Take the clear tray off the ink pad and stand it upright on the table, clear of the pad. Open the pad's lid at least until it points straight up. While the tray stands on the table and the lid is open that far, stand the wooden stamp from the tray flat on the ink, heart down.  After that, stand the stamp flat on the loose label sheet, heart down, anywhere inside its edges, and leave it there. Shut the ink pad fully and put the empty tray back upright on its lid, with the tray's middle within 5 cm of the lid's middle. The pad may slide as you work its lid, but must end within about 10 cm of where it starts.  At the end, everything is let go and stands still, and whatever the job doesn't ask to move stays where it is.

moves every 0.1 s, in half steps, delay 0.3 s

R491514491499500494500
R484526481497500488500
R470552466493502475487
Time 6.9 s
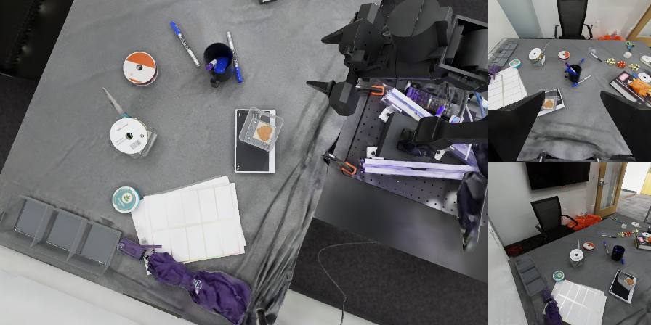C587 R536635305428565526533499594087

R460568452492504467487
R453584442491506461487
R448588438490506459500
R447590437490504459484
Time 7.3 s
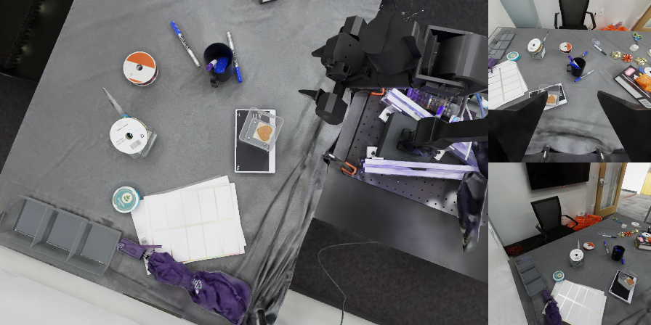C587 R531644298440576523533498594068

R448590438490504459500
R450590440489504457484
R451588438489504457500
R455574446491504464487
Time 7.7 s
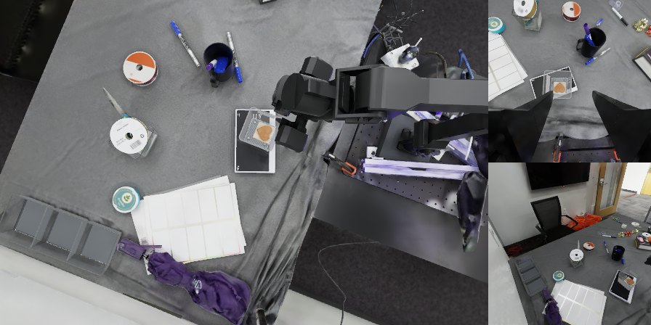C587 R521663286466592519535493593047

R462564453493504468500
R472544467496502478492
R480532476496502485500
R486518485497500493500
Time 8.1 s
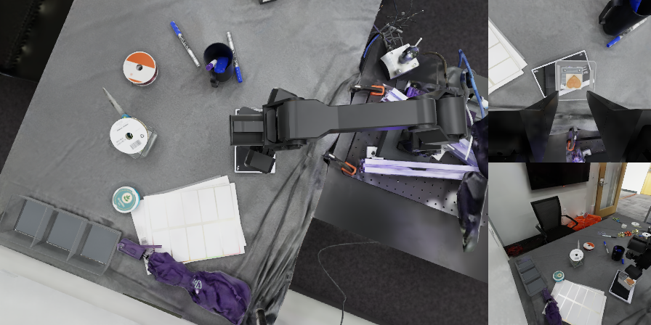C587 R512678275492599514536490593033

R491510489499500494500
R495504494
hold
hold
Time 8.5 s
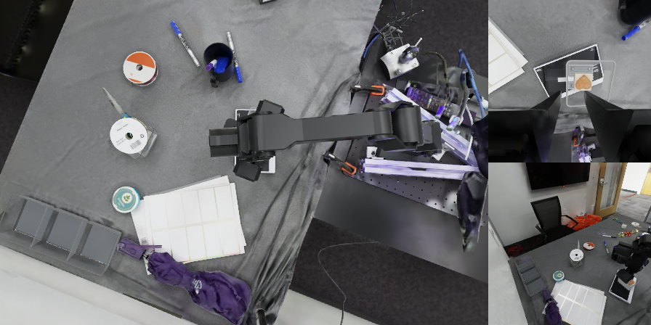C587 R510683271500599512535488593035

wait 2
R497514500500502497500
R497528500500502493500
R499546502500502493500
R499556502499502494500
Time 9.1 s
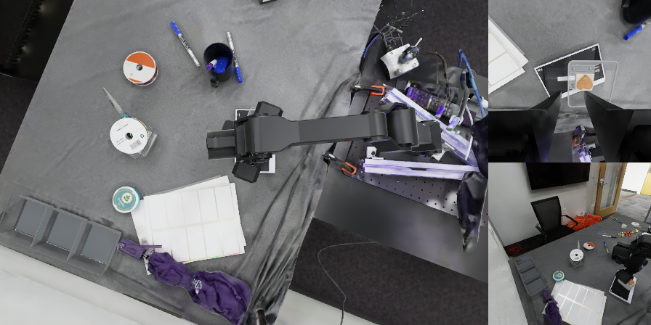C587 R510684271501599512535488593035

R499550502500500497495
R499538502501500498495
R500524500
R501516498
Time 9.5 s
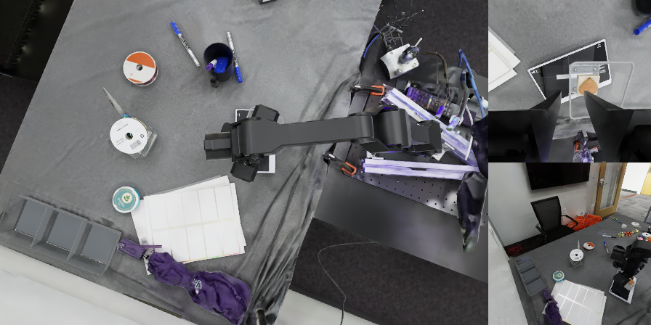C587 R510694271506599512536486592033

R500508500500500500470
R500502500500500500470
R499502502500500500484
hold
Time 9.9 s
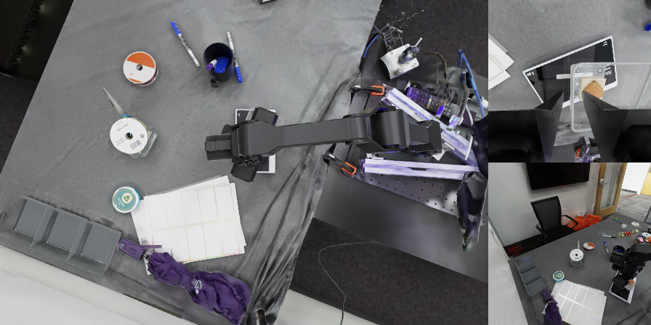C587 R510697271506599513536486592016

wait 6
R500482500
R503466502
R506466516499504502499
R511476530500506500499
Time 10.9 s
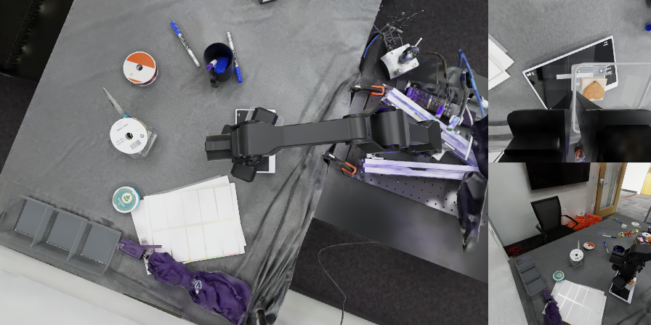C587 R509697271505599513536486592001

R521490564500514500499
R531496594500518500499
R538500618500522500499
R540500627500524500499
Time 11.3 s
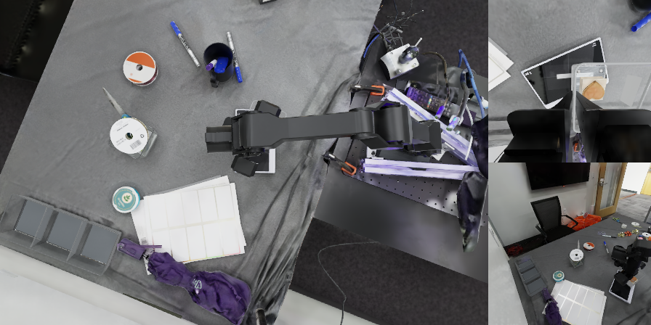C587 R512692277507599512540486591001

R541500628500524500499
R541498628502526501499
R536500612502522501499
R531500594500518500499
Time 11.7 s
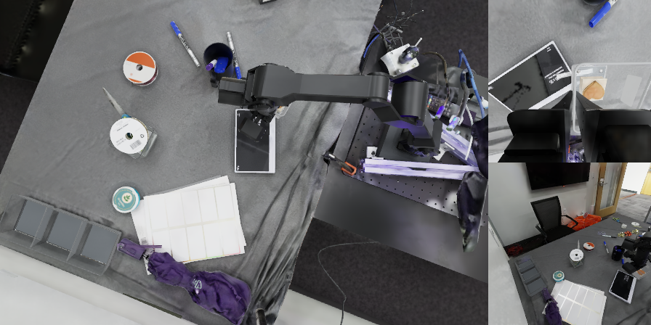C587 R520692302509599510555487583001

R520510558500510500499
R510520531
R500536510
R498546503
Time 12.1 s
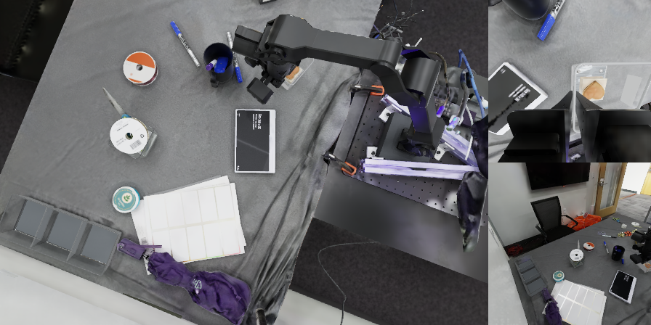C587 R526693321510599509565486575001

R500538500
R500524500
R498510499
R500504500
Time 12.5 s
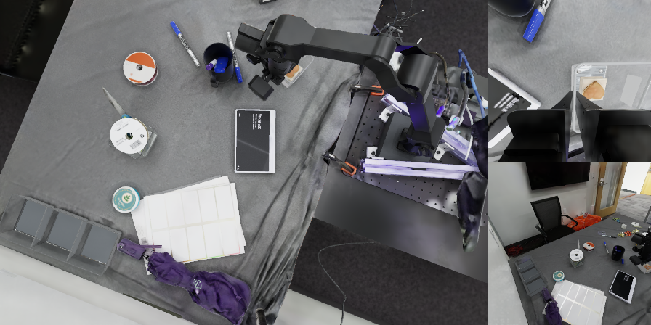C587 R526701322510599509565486575001

hold
hold
R500500500500502500533
R500500500500502500533
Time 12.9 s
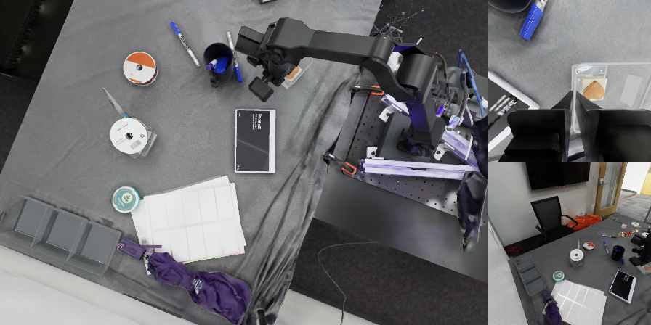C587 R526701322510599510565487575001

R500502500500500500526
hold
hold
hold
hold
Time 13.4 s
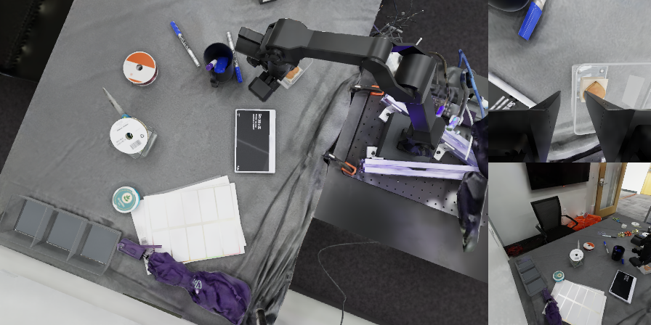C587 R526702322510599510565486575035

hold
R500478500
R501458498
R500444497500502500500
R498440496
R485452480499514502505
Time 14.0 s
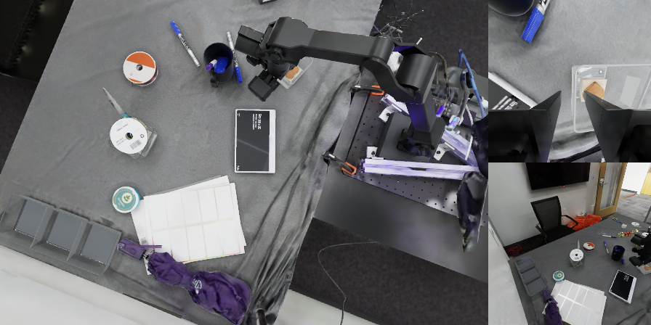C587 R526698322509599510565487575035

R475464463499522502505
R464480440498534503514
R457488430498540503510
R455512419497546505516
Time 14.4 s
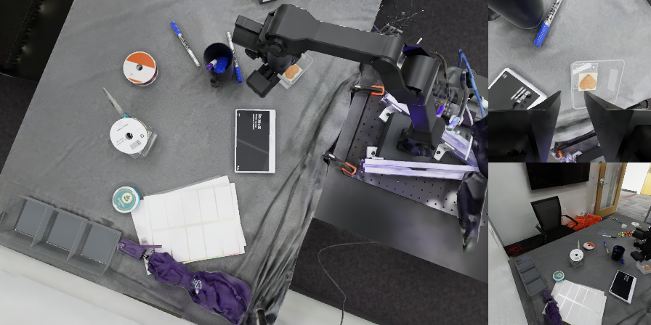C587 R523688318510599509571487569039

R460532412495546504508
R457548398495550504518
R453552390494554505511
R456548400495552504516
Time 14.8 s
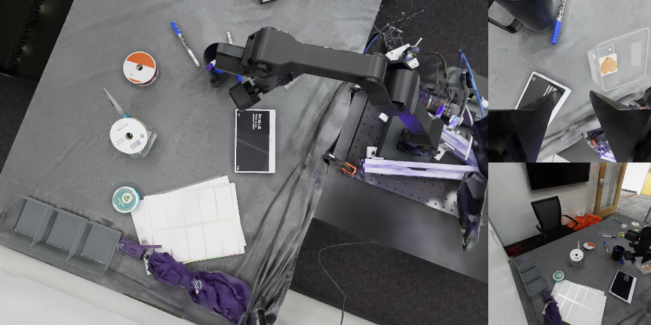C587 R514689303510599505589489545061

R461544410495546504507
R471530437498534503510
R481522454499524502500
R487512473499514502500
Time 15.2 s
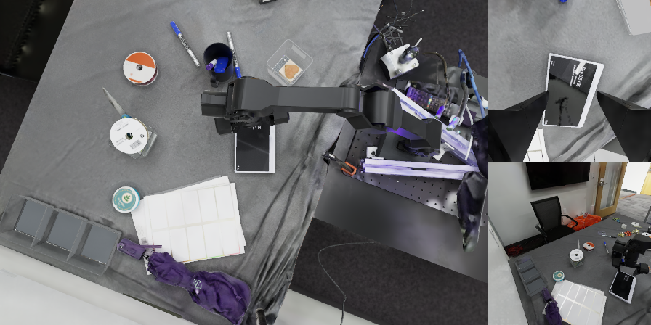C587 R506699283509600501599491511081

R492510484499510502500
R496506492
R498502496
hold
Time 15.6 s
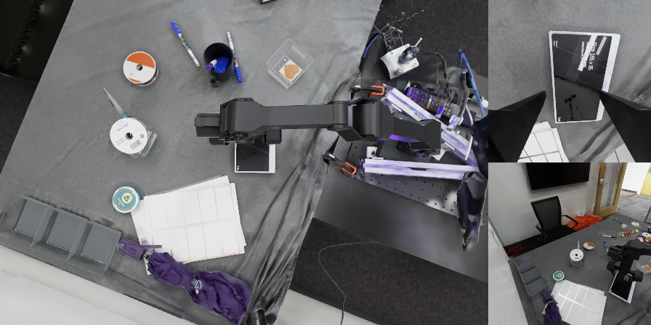C587 R503702276507600499600493499084

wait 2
R501516498501498496500
R501532498500498493500
R503536500500500493500
R503534500499500494500
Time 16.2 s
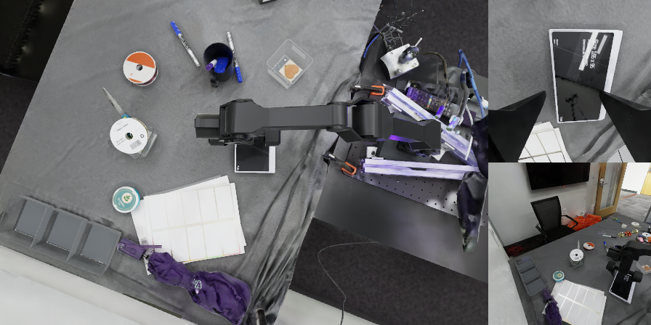C587 R502703276507600499600493498084

R504524501
R504516501501500496500
R507506500502500494500
R512502501500500493500
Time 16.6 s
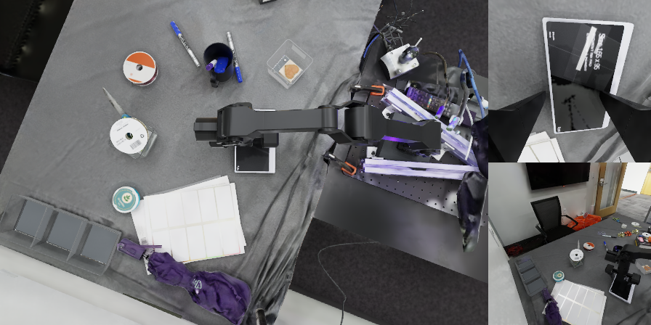C587 R503710275512599499599488499084

R520502500500500490500
R520502500500500490500
R522500501500500490500
R522498501500500490500
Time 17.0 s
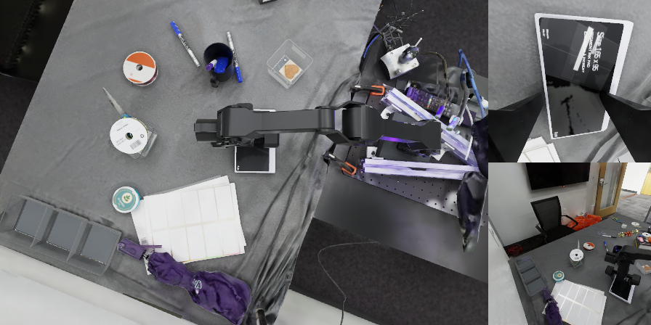C587 R505711276516599499599484499084

R520498500501500491500
R520498500501500491500
R517498500500500493500
R513498499499500494500
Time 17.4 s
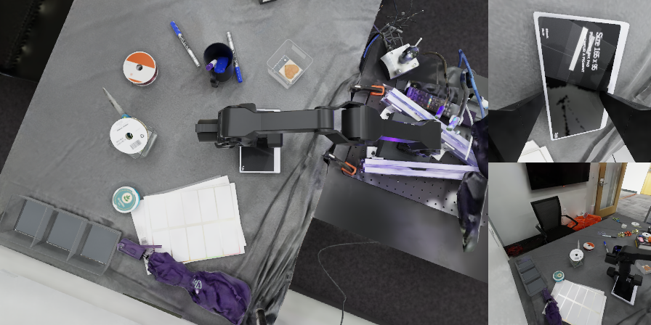C587 R509710275522597499597478499084

R512492501
R510484500
R512472501
R514466500
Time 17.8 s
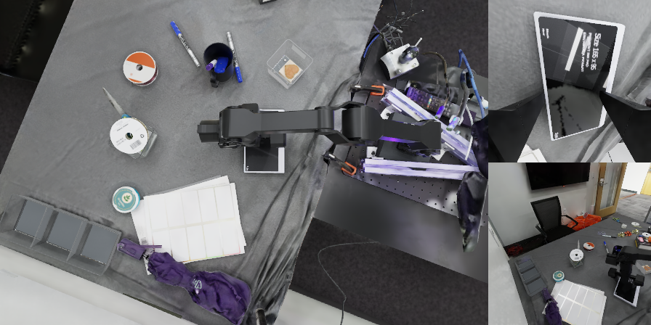C587 R512710275526597500596474499084

R509484501
R502502501
R502514501
R503518500
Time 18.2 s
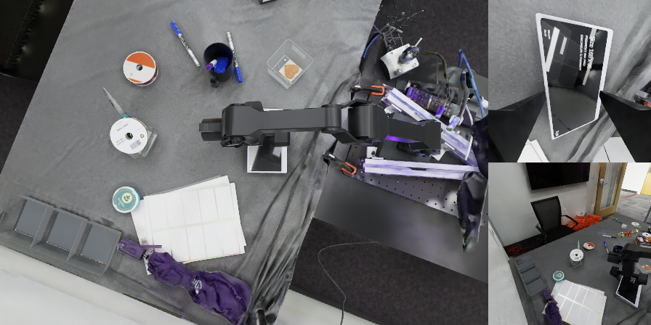C587 R514704275526597500597474499084

R507504500
R512490501
R514468500501500506500
R517458500500500510500
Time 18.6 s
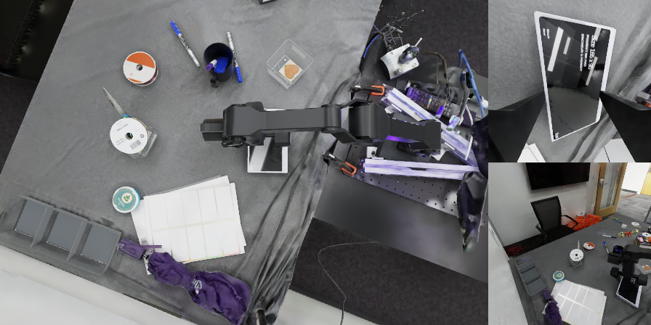C587 R514707276526596500596474499084

R524452500499500512500
R532450500499500512500
R544452500501500513500
R552454500500500514500
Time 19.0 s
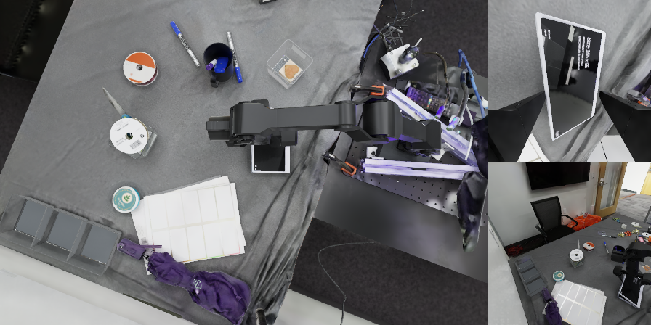C587 R517699276521598500598479499084

R559464500501500513500
R560468501500500514500
R568476502500500510500
R569482500
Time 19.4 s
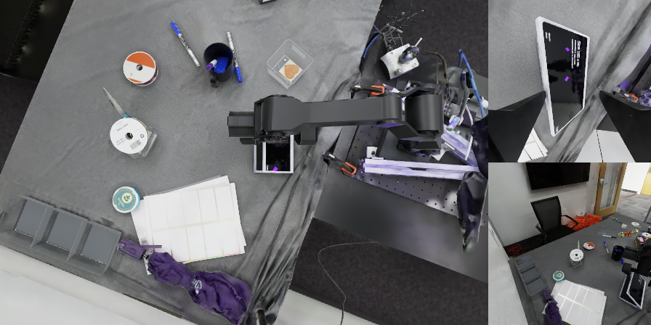C587 R527689276512599499599488499084

R570490501
R573498501
R570506501
R565512502
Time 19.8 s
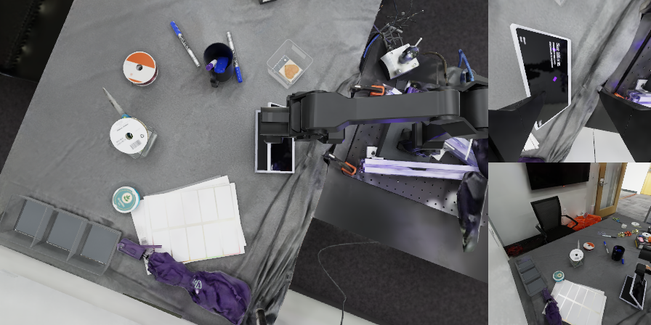C587 R541685276507600499600493499084

R553516501
R543516501
R526510499
R512504501
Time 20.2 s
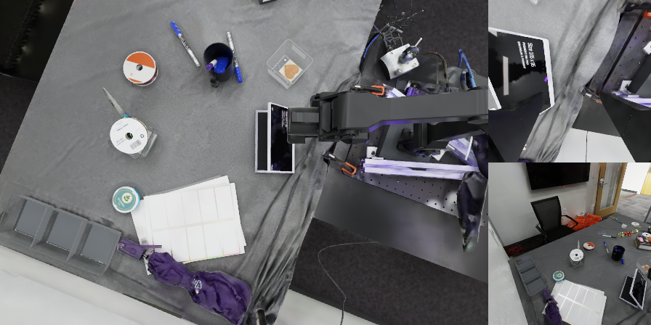C587 R554686276507600499600493499084

R494494501
R484488501
R480472500
R478460499
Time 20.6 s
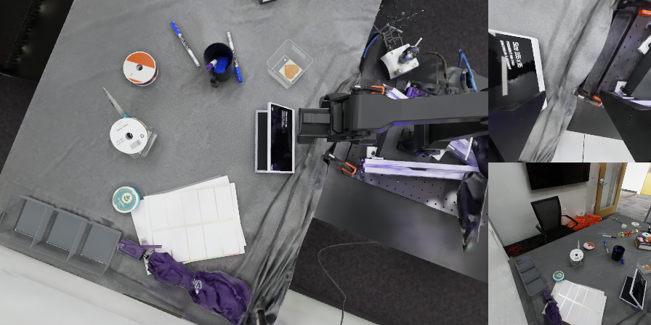C587 R557687276507600499600493499084

R483464500
R486476500
R493488500
R498496499
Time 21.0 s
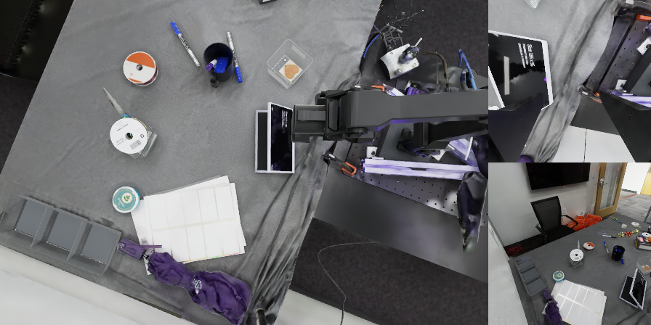C587 R553681276507600499600493499084

hold
hold
R480502500500500500496
R457504501
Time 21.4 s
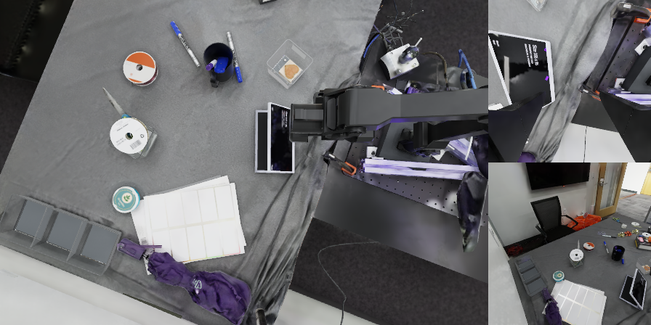C587 R552680276507600499600493499084

R418506501500500497482
R391508498499500494489
R384510498499500494482
R392510499501500496495
R424514500500500493487
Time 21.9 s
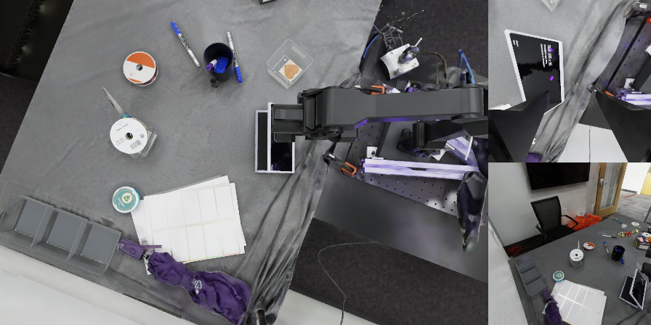C587 R537681276508600499600492499058

R452522498500500493500
R481542499499500487490
R497556500500500483500
R504556501499500484488
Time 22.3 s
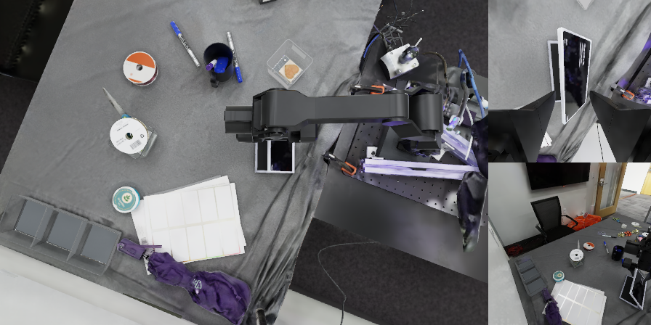C587 R521685276514599499599486499045

R506546499499500487492
R503528500500500493493
R503514500501500496500
R504502501501500506500
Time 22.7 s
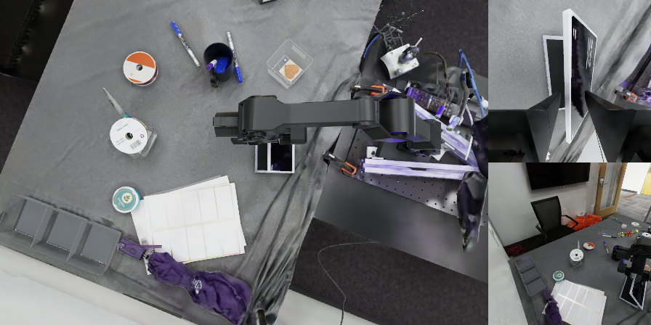C587 R521695276524597499597476499028

R512494501501500513500
R520488500500500527500
R527484500500500537500
R527484500500500542500
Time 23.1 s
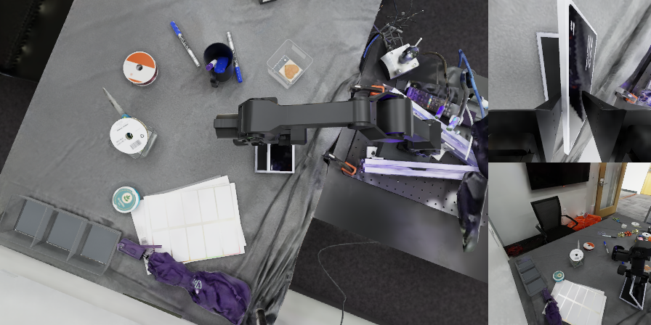C587 R522696276521598499598479499028

R526486501500500542500
R527488500500500542500
R529488501500500542500
R530492499499500539500
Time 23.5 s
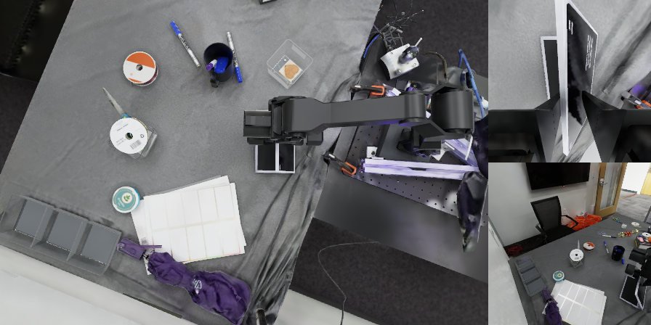C587 R528693276495600500600505499029

R530492499501500540500
R532496500500500542500
R532498500500500542500
R532500500500500542500
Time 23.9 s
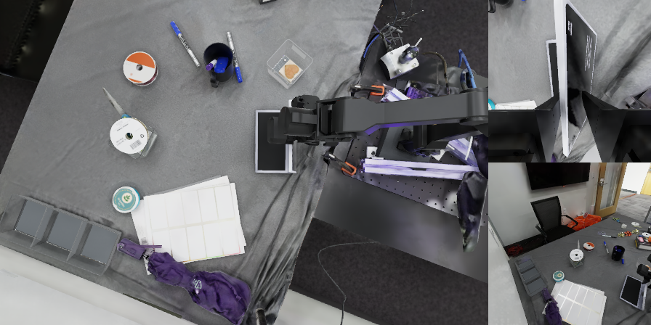C587 R534691276467594500594533499029

R533502499500500542500
R532504500500500542500
R532506500501500540500
R532504500500500524506
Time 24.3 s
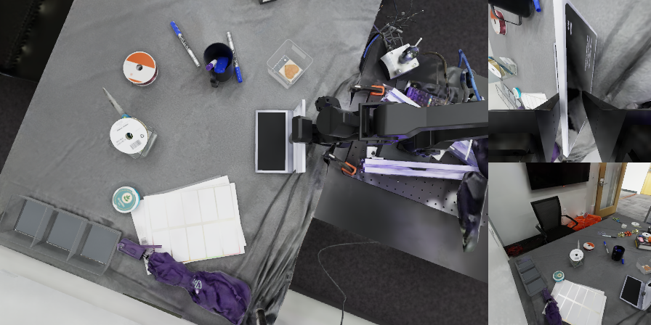C587 R540691276440580500580560499029

R529500501500500510506
R529490501499500477513
R533484499500498451510
R533466499501498437510
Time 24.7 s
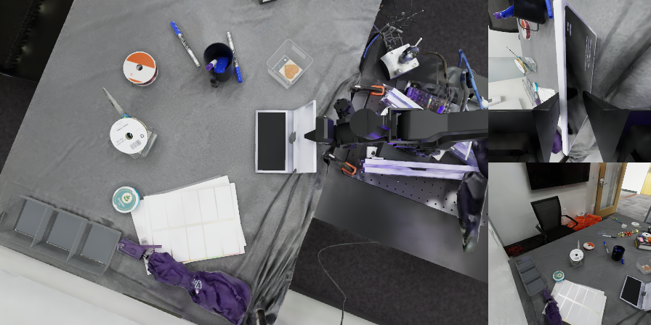C587 R546691276427568500568573499034

R529458501502500435500
R517458500500500448500
R512466501501500461500
R506478499500500476500
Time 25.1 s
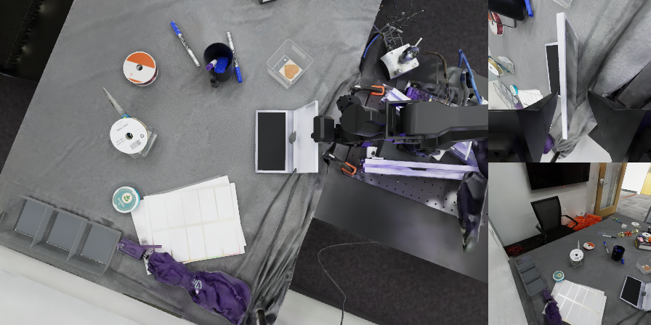C587 R552685276458591499591542500046

R503484500500502486500
R502494501499500494500
hold
hold
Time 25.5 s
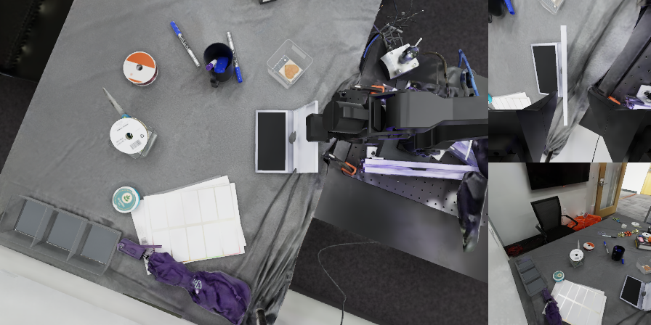C587 R554680275477597499597523500046

hold
hold
hold
hold
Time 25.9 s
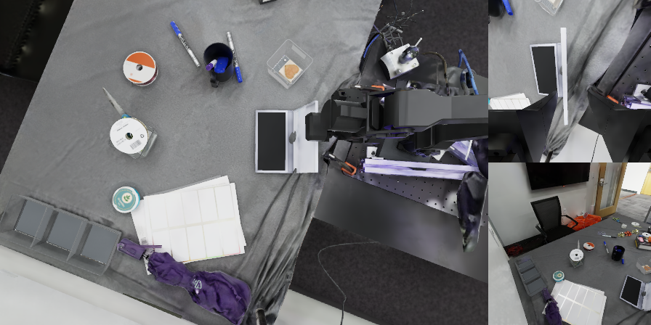C587 R554680276477597499597523499046

R494500518501492496500
R492500536502482494500
R482500570504462488506
R476500596503448482506
R470500614502438480506
R470500618503438478500
R463508616504442481500
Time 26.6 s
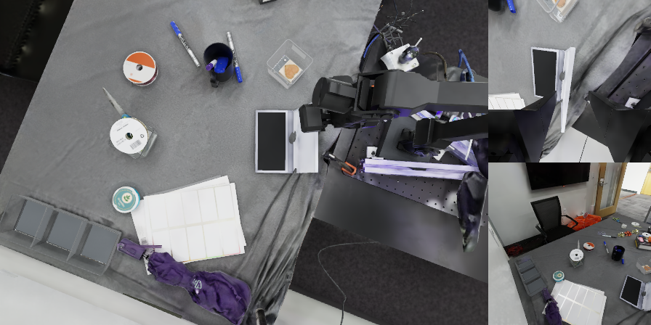C587 R551680289486599496596515522052

R459518616503448482500
R456526606500460486500
R457532595500468490500
R466526569500480493500
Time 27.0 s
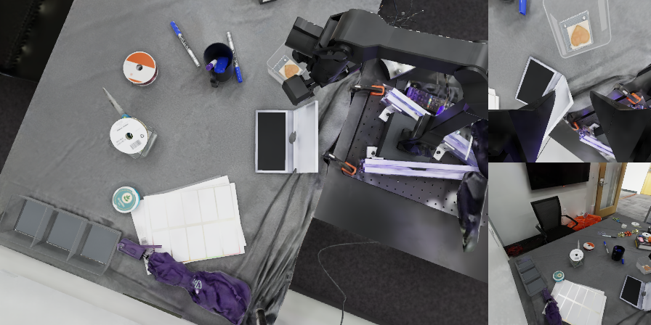C587 R544682312501600493581503559054

R474520550499484494500
R483512530500490497500
R492506519
R496502509
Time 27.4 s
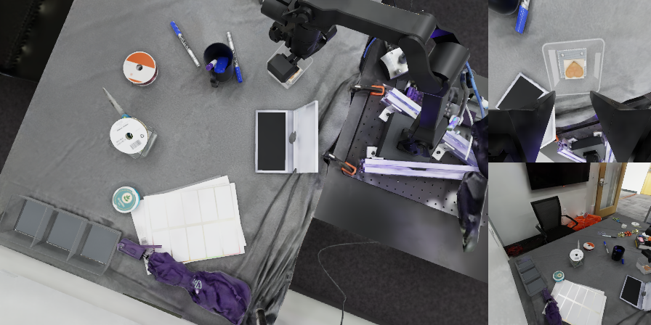C587 R536687327508599493570499571054

R498500503
hold
hold
R501516498498498499500
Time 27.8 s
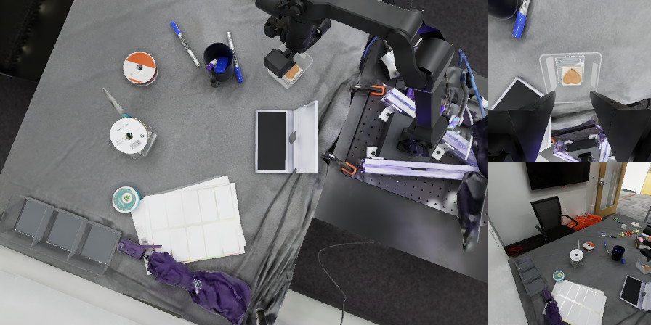C587 R536688329508599493569499573054

R503530495498498496500
R502548497493500490500
R501556498488500486500
R500560500488500489500
R500558500490500490500
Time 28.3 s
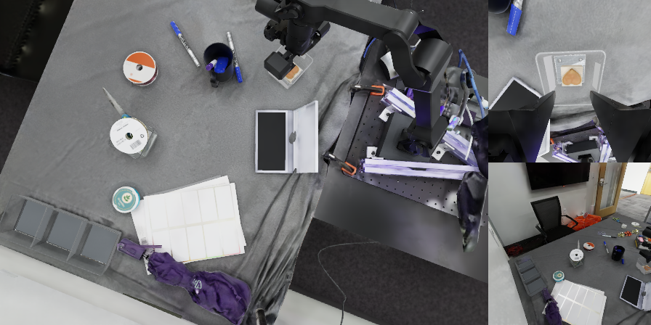C587 R536694329511599491568499573054

R498546499493500493500
R497536500496500495500
R498524499
R497516500
